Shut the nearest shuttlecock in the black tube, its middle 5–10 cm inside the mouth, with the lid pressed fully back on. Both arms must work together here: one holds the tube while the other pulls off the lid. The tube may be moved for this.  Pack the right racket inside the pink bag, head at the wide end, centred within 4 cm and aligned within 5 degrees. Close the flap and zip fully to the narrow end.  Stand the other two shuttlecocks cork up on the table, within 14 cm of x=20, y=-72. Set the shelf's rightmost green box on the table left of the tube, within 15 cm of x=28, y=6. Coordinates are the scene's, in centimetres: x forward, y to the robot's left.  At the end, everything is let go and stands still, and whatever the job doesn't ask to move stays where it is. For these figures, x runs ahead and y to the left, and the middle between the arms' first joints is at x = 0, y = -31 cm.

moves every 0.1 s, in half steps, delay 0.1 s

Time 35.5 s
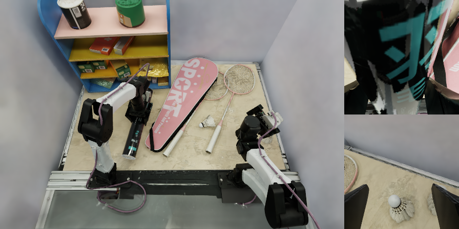C561 R609697357580506560557524422085 L454724362500600501598500479066

R338496562513390492500 L464420479496588503490
R328496554508392487500 L466428489498592502490
R325498546505394483500 L470428501502594500490
R322500536503396481500 L474430514504594497490
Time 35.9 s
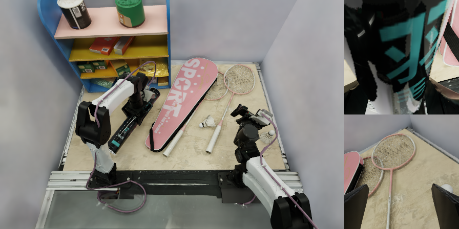C561 R586694366540498592588528462085 L450716361499600497583499445066

R320502529503396479500 L477432522506594497490
R319502519503398479500 L481436533506594497490
R316492513505396479500 L486444541504596497490
R313478507509396482500 L490452552502596500490
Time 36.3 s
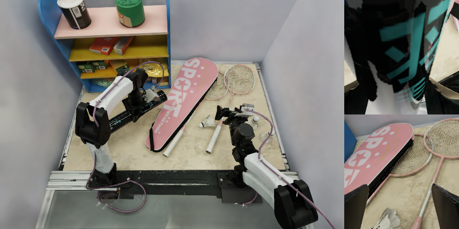C561 R559700371487503599598518512085 L448709366500600500549499413066

R314466503516394485500 L491462560500596500490
R315464495520392489500 L492474564496594503490
R318472486520388489500 L490476562496594503490
R318480478523384492500 L491474558498588502490
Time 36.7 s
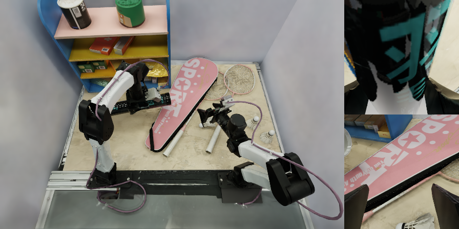C561 R536701373447507585585514552085 L448707376501600500515500401066

R321482470527380494500 L490472552498584500490
R349488465528392498500 L491474534498562500490
R376488461528406500500 L492478515498540500490
R425482463525436502500 L494482499496524501490
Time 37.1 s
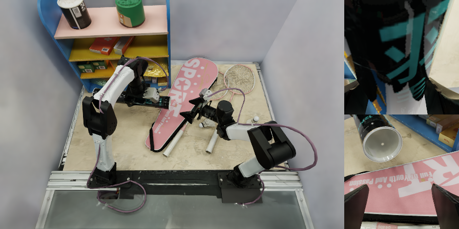C561 R512703373412506547548509587085 L447706384501600500482500402066

R459480472519460503500 L497482494498514500490
R485484480513478504500 L497482494498510500490
R492488489511488502500 L497482496500506500490
R495490497509492503500 L499484496
